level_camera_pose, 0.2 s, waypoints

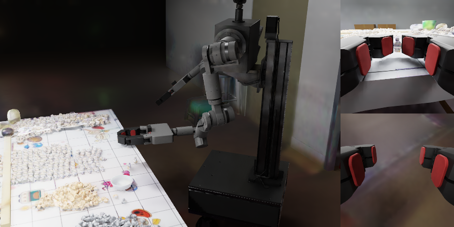R -65 895 2747, -68 68 29, 35 -5 94, 106. L -278 821 1880, -98 1 -21, -21 6 98, 3. Base. Head 52 37. Camera 855, 0 34 94, 100 0 0
R484724937432568529535495594106 L430705720402501479479506598003 B500500500 E500500

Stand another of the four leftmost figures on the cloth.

L431706720402501479479506598000 E499500
